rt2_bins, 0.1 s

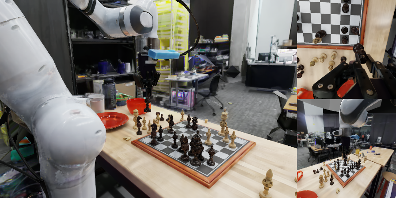R 380 162 225, -2 -2 -100, -100 -5 2, 16. Camera -104 -389 395, 64 72 -25, 75 -67 -1

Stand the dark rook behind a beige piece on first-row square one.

0 128 128 118 129 127 126 255
